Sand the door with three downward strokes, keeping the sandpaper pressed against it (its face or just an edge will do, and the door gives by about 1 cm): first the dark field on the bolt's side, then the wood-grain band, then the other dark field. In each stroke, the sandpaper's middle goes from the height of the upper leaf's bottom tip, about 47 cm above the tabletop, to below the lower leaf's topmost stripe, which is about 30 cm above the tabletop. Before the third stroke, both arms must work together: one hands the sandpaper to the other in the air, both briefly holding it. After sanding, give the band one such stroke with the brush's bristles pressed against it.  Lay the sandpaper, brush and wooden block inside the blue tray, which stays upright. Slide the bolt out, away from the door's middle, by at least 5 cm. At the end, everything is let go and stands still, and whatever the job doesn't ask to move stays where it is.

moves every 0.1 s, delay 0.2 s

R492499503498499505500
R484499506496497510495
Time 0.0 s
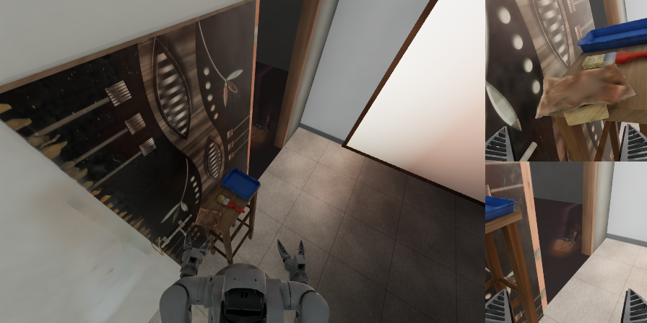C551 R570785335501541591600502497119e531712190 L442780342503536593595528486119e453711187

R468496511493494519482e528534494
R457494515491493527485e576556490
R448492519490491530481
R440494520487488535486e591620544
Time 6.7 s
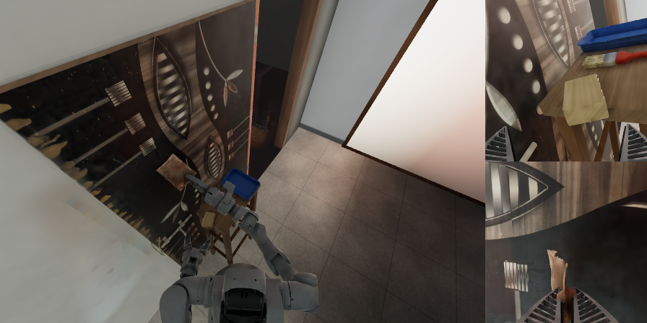C551 R437678374418470548475595517010e540776298 L442780342503536593595528486119e453711187

R473474513502502506500e487483517
R469499518501501504500e499489517
R468513522
R474519519
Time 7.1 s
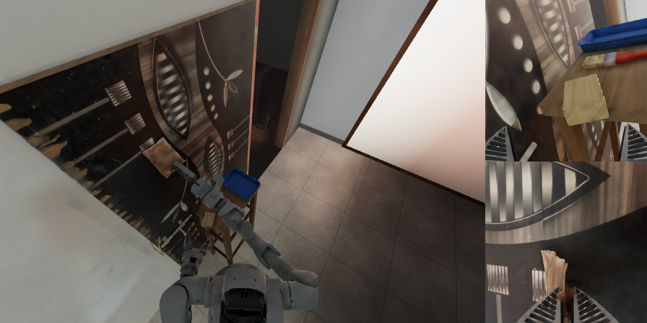C551 R426663379424459551466591522010e530769303 L442780342503536593595528486119e453711187

R481516512
R484513508e506498509
R485513507e508497512
R490522505
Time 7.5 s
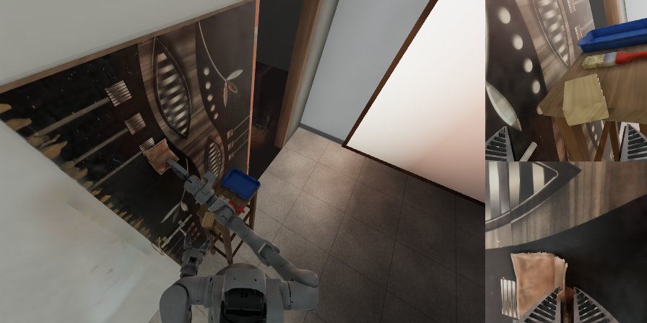C551 R417670386425458552465591523010e530767305 L442780342503536593595528486119e453711187

R497529502500500498500
R498545502498500497500
R499555501498500497500
R499560501497500497500
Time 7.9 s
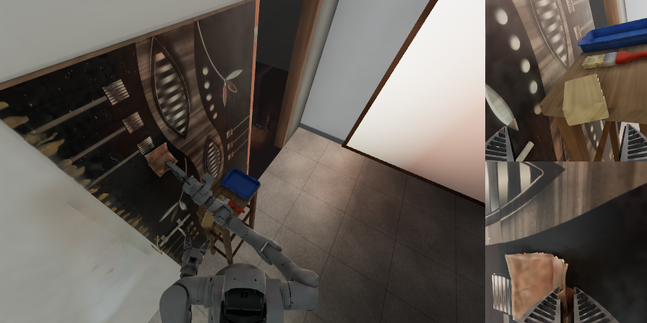C551 R414679387425458551465591524010e534770305 L442780342503536593595528486119e453711187

R499561502497500497500
R499561502498500497500
R499562502498500496500
R498563502497500496500
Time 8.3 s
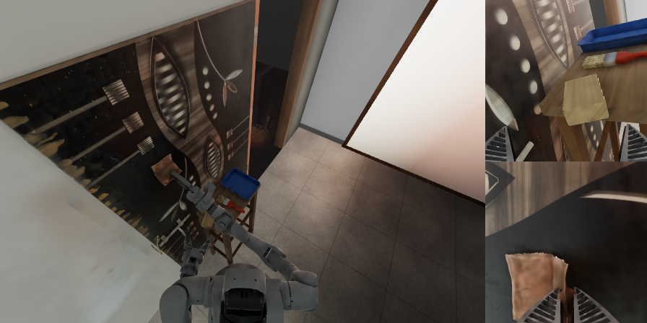C551 R415697387424460552467592522010e539775300 L442780342503536593595528486119e453711187

R498563501497500496500e508511478
R498563501497500496500e506510477
R499563501497500497500
R500551502497500497500
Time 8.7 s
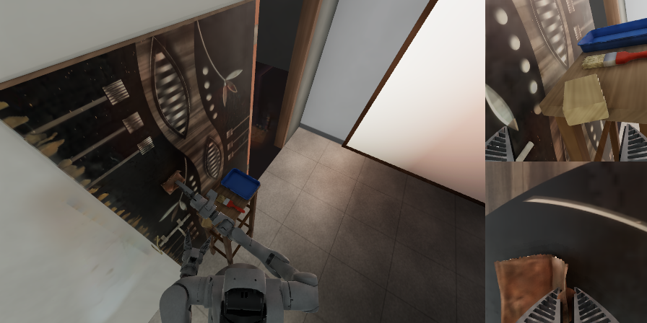C551 R414718387423464552470593521011e544780293 L442780342503536593595528486119e453711187

R499539501497500497500
R498523500
R498515500
R498512500
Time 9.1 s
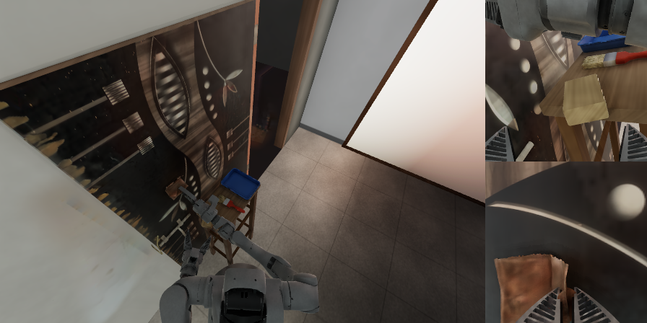C551 R415732388422466553472594519011e546782289 L442780342503536593595528486119e453711187

R498512500
R498511500
R498511500
R498511500
R498511500
R498511500
R498511500
R498511500
R498510500
R498510500
R498511500
R512510491
R525509483
R538503476 Le476495498
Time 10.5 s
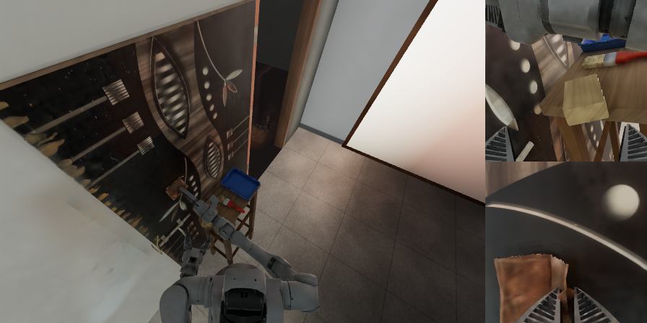C551 R415733387422467553472594519010e547782288 L442780342503536593595528486119e452711187

R547499475 Le468494498
R543491487 L504502499
R535483500500500500500e518502490
R528466517501500501500e504499508 Le475495500
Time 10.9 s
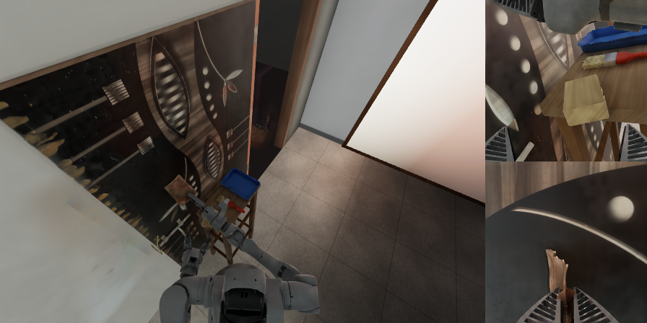C551 R430732378422467553473595518010e559786281 L442780343503536593595529486119e446710187

R522457527500499502500 Le470494501
R521448534 L503501500
R520445535503500502500
R520443534503500502500
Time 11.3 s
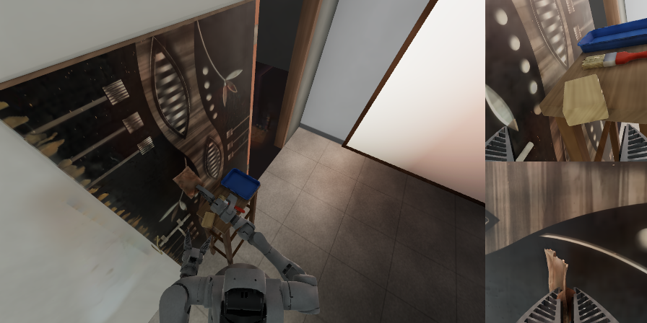C551 R442719386422467554472594518010e563784285 L442780342503536593595529486119e441709187

R520446535502500501500e489484539 Le484497501
R521444535502500502500e488481539 Le484497501
R520445534502499502500
R520445535
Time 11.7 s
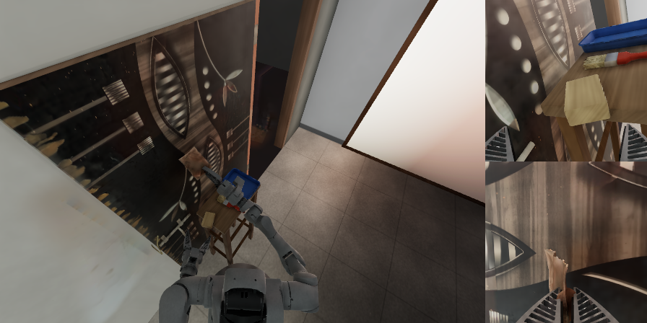C551 R452697401424463553469593520010e561778301 L442780343503536593595529486119e438708187

R521444536502500501500
R521444535503500502500e491468538
R521445535503500502500e490465536
R509459531
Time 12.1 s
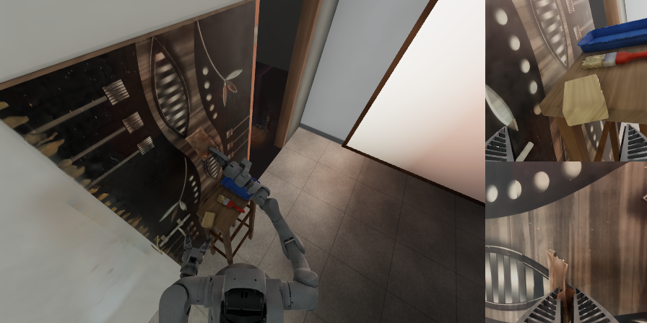C551 R461676416424461552467592521010e560768317 L442780343503536593595529486119e437708187

R500471530
R485491527
R475504523
R469515519
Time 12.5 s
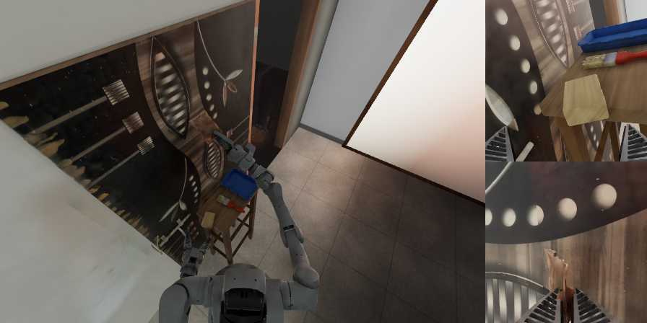C551 R464664430425460552467592522010e556756328 L442780343503536593595529486119e436708187

R471516517
R478514512 Le495499501
R485512508 Le495499501
R493516503e492504495
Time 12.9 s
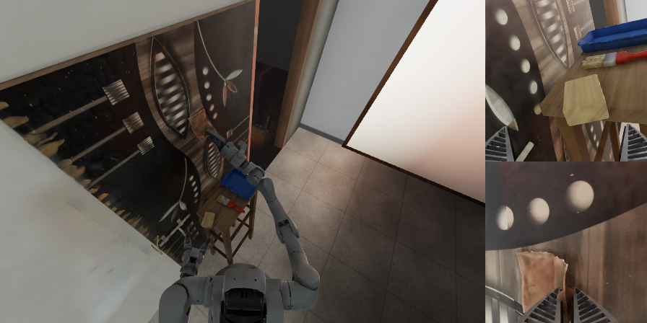C551 R453671439425460552467592523010e551752331 L442780343503536593595529486119e436708187

R496524500e496510492
R497543499498499499500
R498556500498499498500
R498562501498500497500
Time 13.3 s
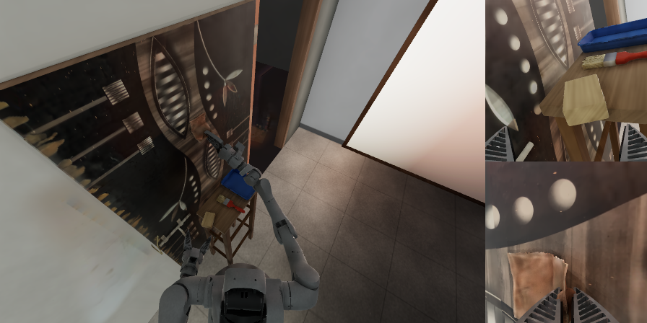C551 R451678440425458551465591524010e549754329 L442780343503536593595529486119e435708188

R499562501497500496500
R499563501497500496500
R499563501498500497500e499516485
R498563501498500497500e497514485
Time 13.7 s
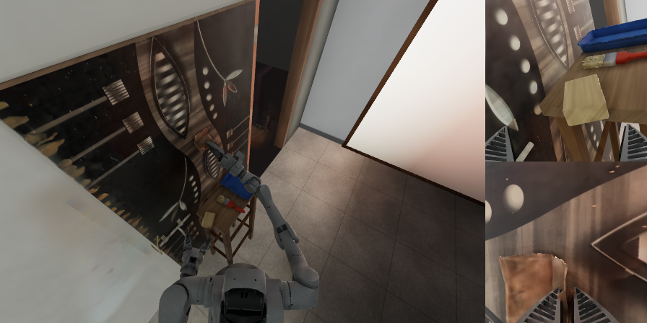C551 R451697440424461551467592522010e551760325 L442780343503536593595529486119e435708188

R498562500497500497500
R498561499497500497500 L503493508502502505490
R498562499497500496500 L506486516503503510490
R498551499498500496500 L512472532506506517473
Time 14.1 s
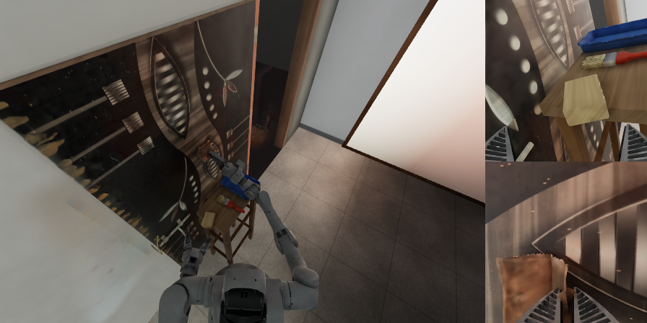C551 R451718440423463552470593521010e551764320 L442780343503536593594530486116e434709188

R498539499498500497500 L516463543508509524477
R513523490498500497500 L519455549511510527468
R527513480498500497500 L521452551511510528479e475589540
R542500476497500497500e527524473 L522449550511509529477e479596556
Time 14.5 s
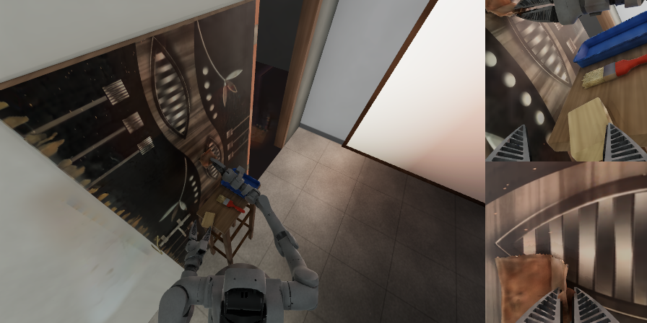C551 R452732439422467553472594519010e553767317 L447770355502530596580556481077e429725193

R547496474496499495500e528521472 L520444549513507529487
R539481482493499490500 L522443545513506529489
R520485492494500490500 L514464527508503517500
R520470499494500488500 L514463526508503517500
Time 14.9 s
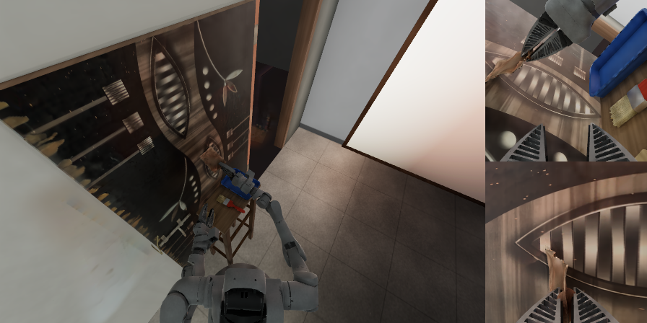C551 R469730430419479555482598511010e563773311 L457750375505515599542589484044e421761217

R524459506490500483500 L519456533509503525500
R520459506495501488500 L517464525507503516500e511530550
R519455506493501487500 L517461526507502516500e512524555
R518463507491500486500 L518455535506501517500
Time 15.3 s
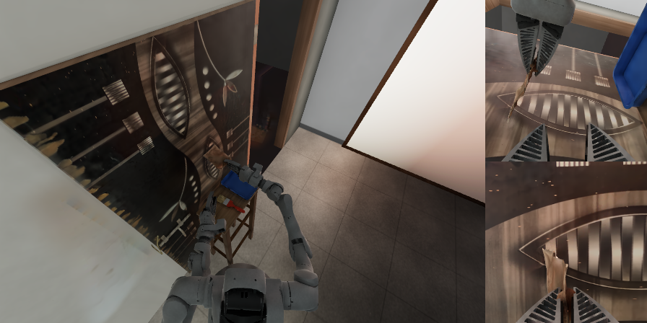C551 R475720430417498556498600500010e569768317 L463738384505508600521597491042e422776239

R517457507496501490500 L522443544507502514500
R509478505498501495500e520473518 L518438546506501507500
R504490502e525485507 L516438546504500503500
R506495504 L512448537503500501500e540491576
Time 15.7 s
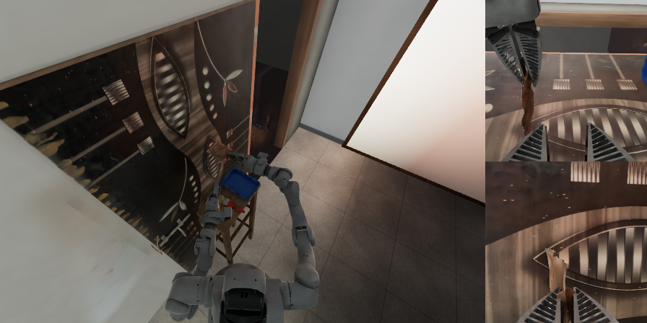C551 R481709431418518555514598489010e572755329 L470723398506504600502600496042e431784268

R503495502 L509458528503500501500e536489550
R499496500e511495501 L505479515
R499496500e511495501 L502491505
R503496502
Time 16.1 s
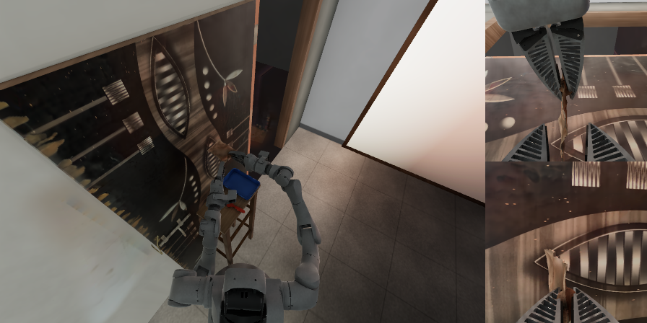C551 R481708432418518555515598489010e578752330 L475705411507500600500600500042e444782296

R500497500
hold
hold
hold
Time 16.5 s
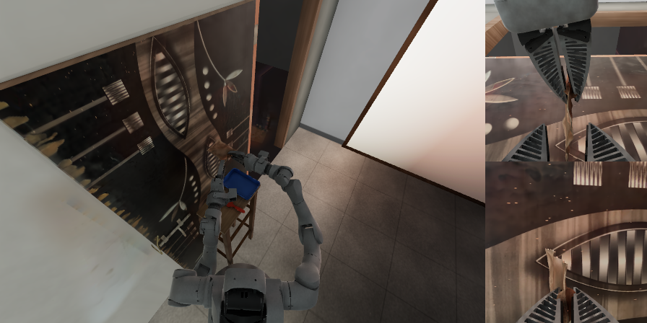C551 R482707432419518555515598489010e579751330 L475705411507500600500600500042e445781298

hold
hold
hold
hold
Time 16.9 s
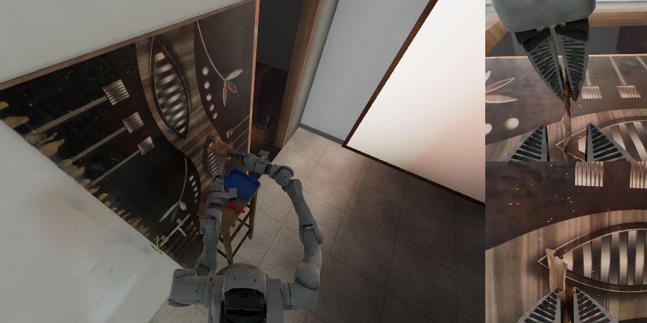C551 R482707432419518555514598490010e580751330 L475705411506500600500600500042e445781298

L501500509
L501500518
L502499523
L502499524e512497507
L502498523e512497507
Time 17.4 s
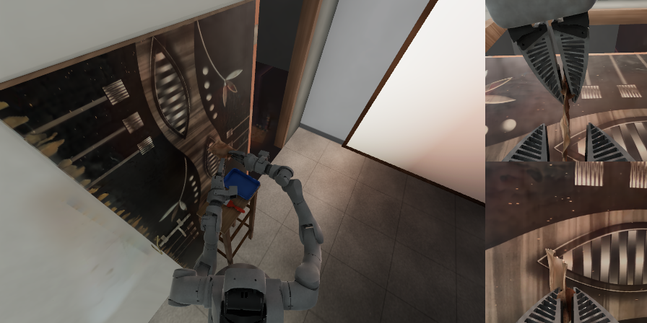C551 R482707432419518555515598490010e580751330 L475706416506501600499600499042e446781300

L504499521
L503498512501501499495
L502498503501501499495
L501500500500501500492
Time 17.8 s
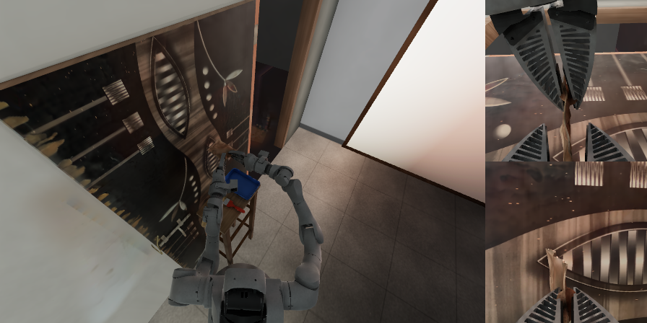C551 R482707432419518555515598490010e580751330 L476705425506501600499600499040e449779303

L501500500500500500492
L501500499500500500492
L500499499500500499492
L500499500500500499492
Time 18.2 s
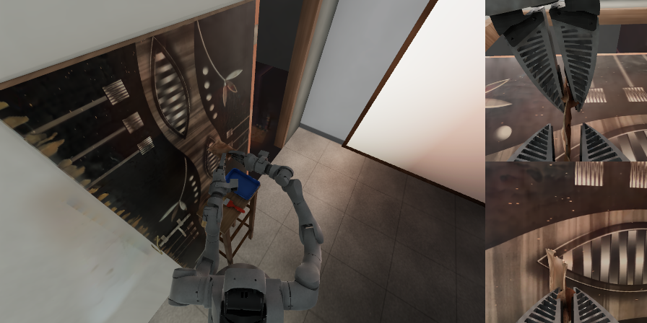C551 R482707432419518555515598490010e580751330 L476705425506500600499600500028e449779303

L500500500500500500492
L499500500500500500492
L499500500500500500493
L500500500500500500495
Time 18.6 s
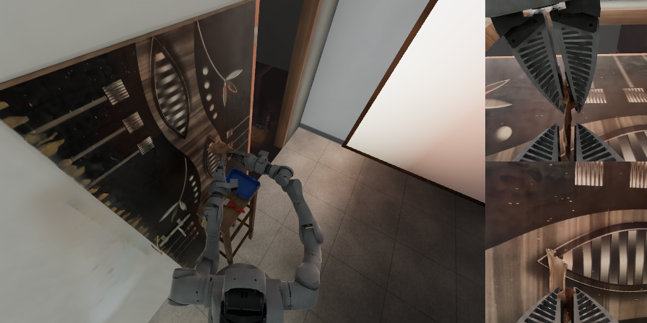C551 R482707432419518555515598490010e580751330 L476705425507500600499600500014e449779303

L500500500500500500495
L500500500500500500495
R500500500500500500528 L500500500500500500495
R500500500500500500528 L500500500500500500506
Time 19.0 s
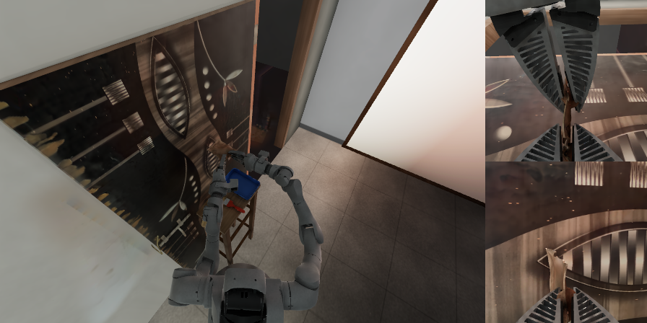C551 R482707432419518555515598490010e580750330 L476705425506500600499600500011e449779303

R500500500500500500516e513494500
Re516493500
R518496494
R526495483
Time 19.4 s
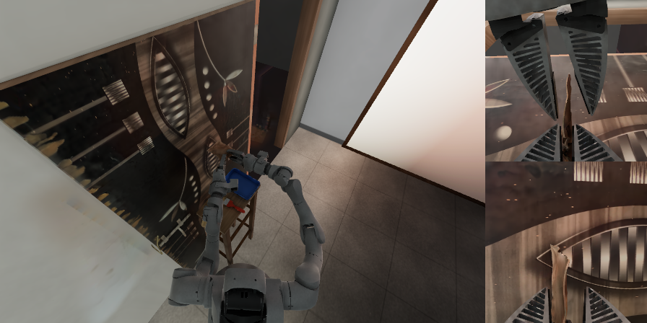C551 R481707432418518555514598489036e583750330 L476705425506500600499600500011e449779304

R538503477501499496500 L504491508501500502500
R544509473502499492500 L509482517503500504500
R546520472507498483508e551484480 L516467531505500508500
R544529473511496476508e554474479 L520457541506500511500
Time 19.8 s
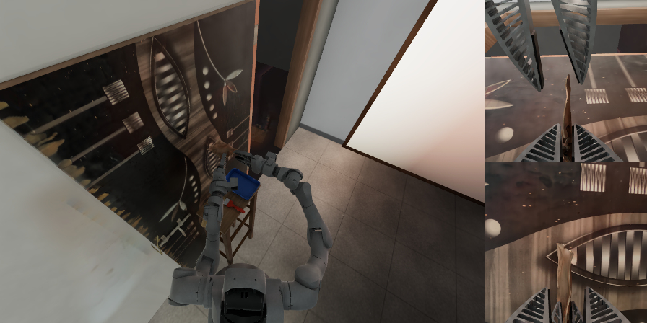C551 R493702425419517555516598493036e592749326 L477703427506499600498600501011e449777307

R545530476514496472510 L522449545508500512500
R544528477514496471507 L523447546508500512500
R544527477515496472509 L523448546508500512500
R544526478515496472507e542464470 L523448546508500512500
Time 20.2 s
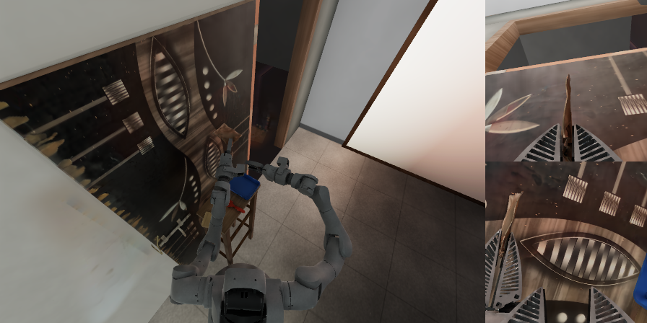C551 R512713412426537556551585512048e611740316 L487685446507491599483598511011e449764324

R543530476513496471509e541461465 L523449546508500512500
R545525476514496472507 L523449546508500513500
R540522477513496475508 L512462542506500511500
R535528477510496477506 L502474538505500508500
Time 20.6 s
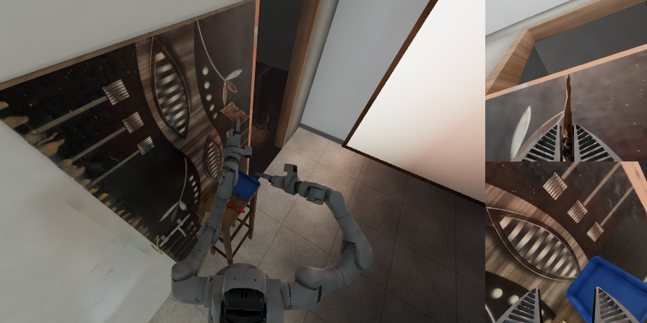C551 R528721405439550561576558529058e622730307 L495668462510482598470593520011e449750336

R523524482506497485505 L485496532503500505500
R513522486501498491500 L474513528501500503500
R504517490498499496500e500506498 L470523524
R499509494e497508504 L468526521
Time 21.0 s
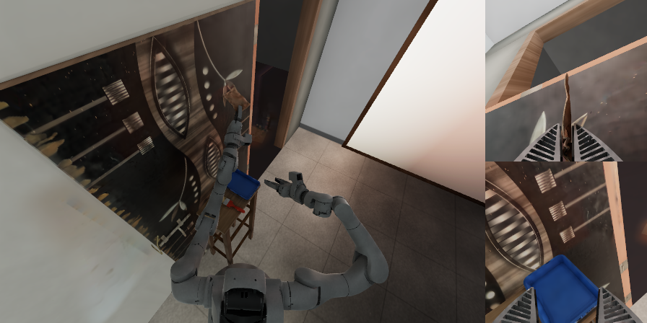C551 R541726398451555568587530539065e629724297 L494660477512476596462589527011e446739343

R497508495 L479526516
R499506496 L484524513
R499506497 L494527507
R499505497 L497535504
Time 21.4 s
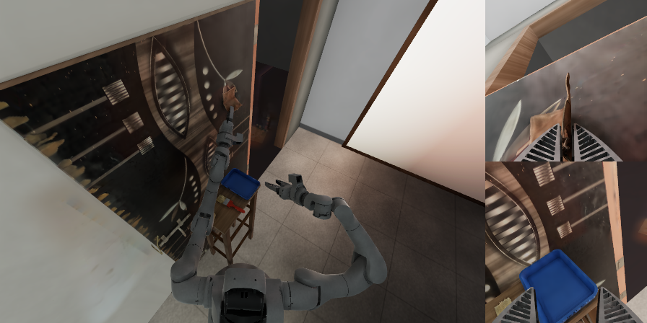C551 R541728397452556567588528539065e628726297 L483667484511475596461588527011e441741341

R499503498 L498549503
L497556502
L497562502
L497562501
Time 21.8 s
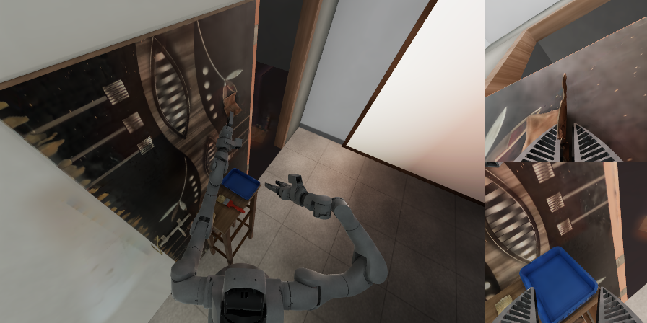C551 R541729396452557566588528539065e628725296 L483680485513475596461588528011e439747338

L497563502
L497564502
L497564502
L497564502
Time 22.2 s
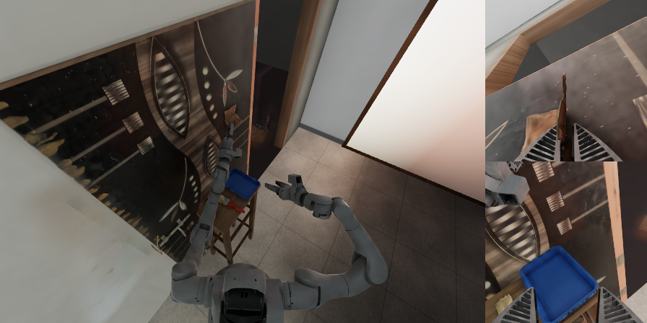C551 R541729396452558566588528539065e628725296 L483701485512475596462588528011e439756331

L497563501
L497562501
L497550501
L497538501
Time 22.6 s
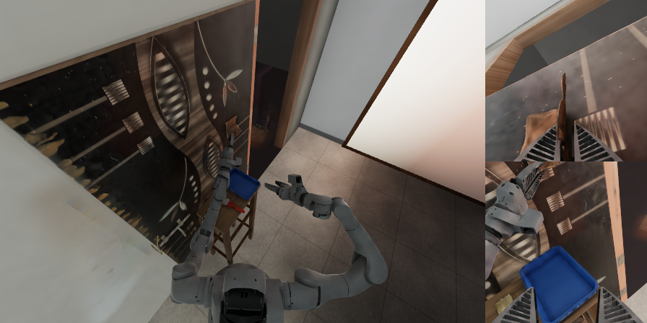C551 R541729396452558566588528539065e628725296 L483722485513474596461588528011e439762326

L497522501
L497513501
L497508500
L497507500
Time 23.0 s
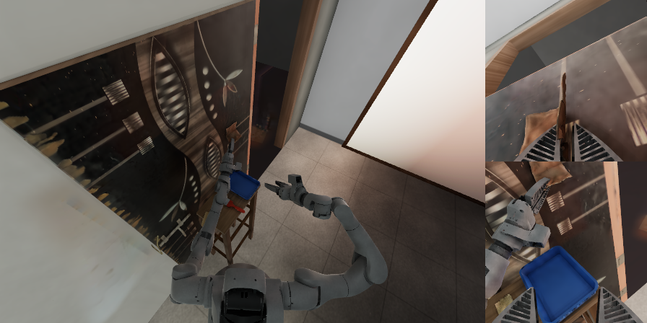C551 R541729396452558566588528539065e628725296 L483732485513475596461588528011e440764324

L497507500
L497505501
L497504501
L498504500
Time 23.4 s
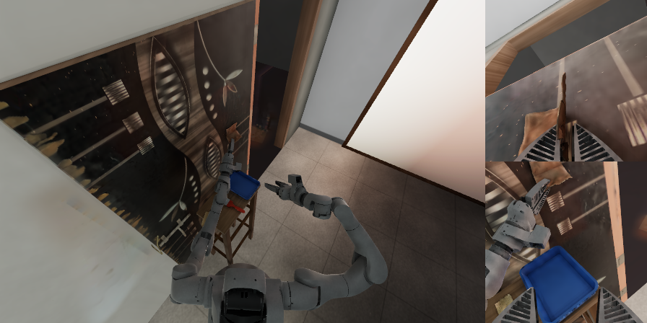C551 R541729396452558566588528539065e628725296 L483733485512476596461588527011e440764324

L498503500
L498503501
L498503501
L498503500
L498502500
L498502500
L498502500
L498502500
L498502500
L498502500
L512502492
L526502483499500499500
L541500473498500498500
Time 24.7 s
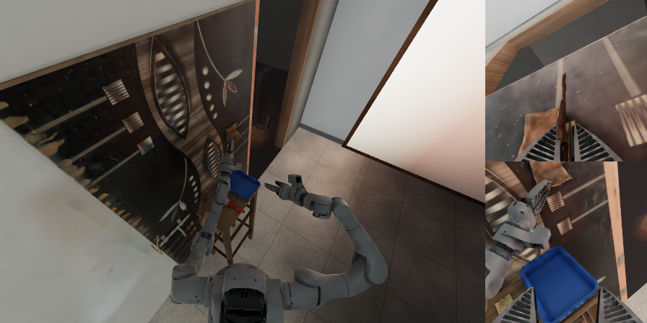C551 R541729396452558566588528539065e628725296 L483734485511477597461588526011e442766323

L548499467498500498500
L539507458494500497500
L525516452489500497500
L511525444485500498500
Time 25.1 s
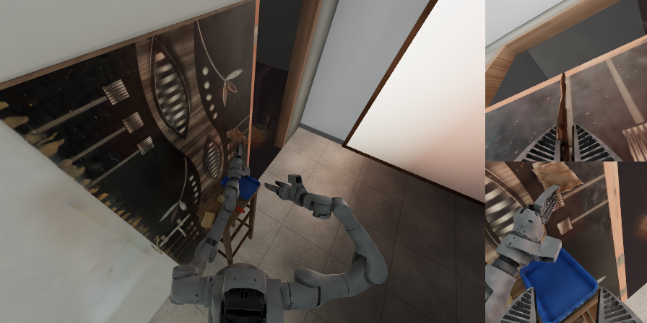C551 R541729396452558566588528539065e628725296 L499736472510482598462590520011e447772316

L504532439482501498500
L500534438481501498500
L501533438480501499500
L502535441481500500500
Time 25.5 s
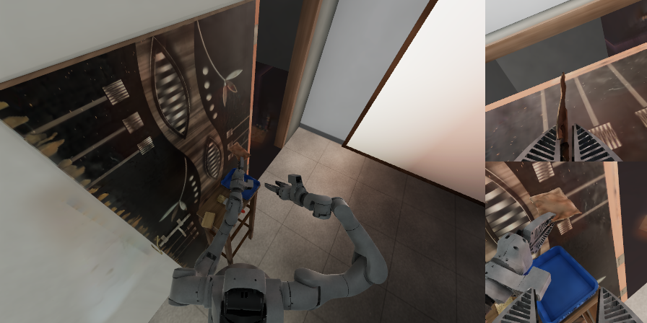C551 R541729396452558566588528539065e628725296 L499747452508504600465594499011e447779303

L502536445482499501500
L501539462483497504500
L502539478486496507500
L503531491492498505500e518502490
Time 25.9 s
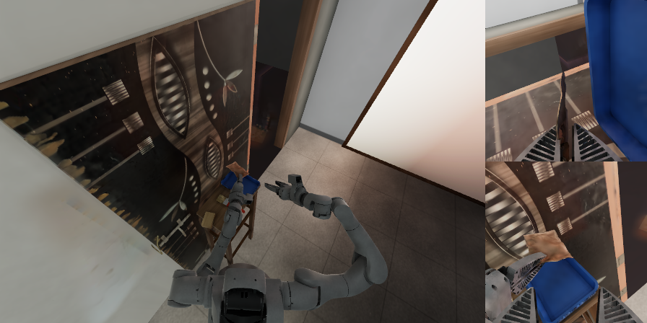C551 R541729396452558566588528539065e628725296 L497763429505532595464589472011e448783293

L503524497497500502500e514503485
L504515498
L503506499
L502499500500501501526
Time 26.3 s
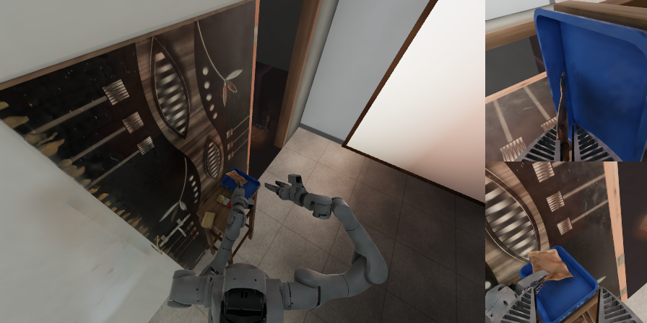C551 R541729396452558566588528539065e628725296 L497775425500542591461584461011e453784289

L502498500500501501526
L502498500500501501515
L501498500e505500498
L500498501e505500497
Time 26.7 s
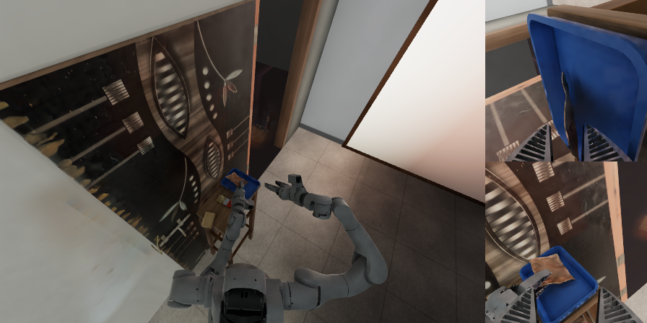C551 R541729396452558566588528539065e628725296 L497776425500543590460583461034e454784289

L502498500
hold
hold
hold
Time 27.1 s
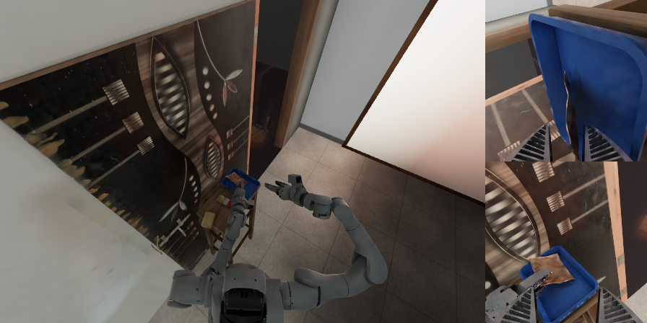C551 R541729396452558566588528539065e628725296 L498775425500542591460583461035e455784288

L500494486500501500500
L501488472500503500500
L494485462501504500500
L488484458502505500500
L471487459504505500500e482506448
